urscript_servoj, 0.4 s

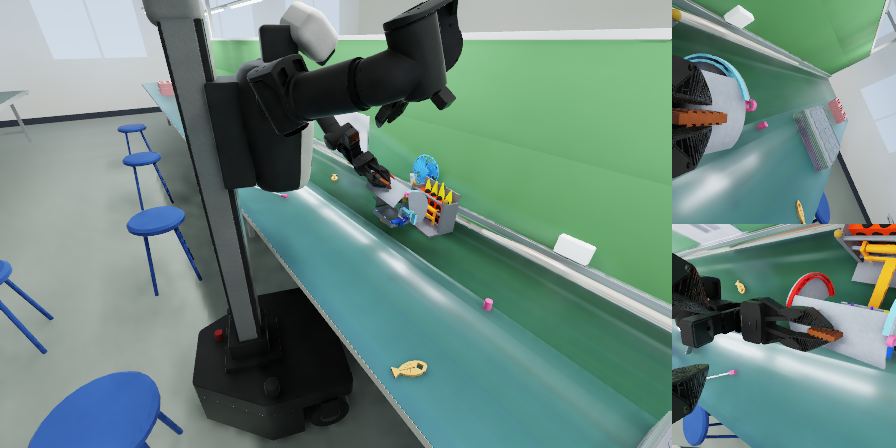R joints -118 -54 92 -124 120 -35 -59, 335 -21 423, -16 57 -81, -89 -44 -14, 45. L joints 100 119 57 -112 32 -24 3, 370 1 204, 28 -93 -25, -90 -16 -40, 17. Camera -78 -940 647, 23 83 -51, 96 -27 0
servoj([-2.0643, -0.9380, 1.6071, -2.1723, 2.1003, -0.6145, -1.0349]) # right
rq_move(131) # right
servoj([1.7442, 2.0801, 0.9861, -1.9610, 0.5656, -0.4137, 0.0591]) # left
rq_move(208) # left

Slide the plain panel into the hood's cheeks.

servoj([1.7159, 2.0879, 0.9994, -1.9271, 0.8060, -0.4122, -0.1032]) # left
rq_move(212) # left
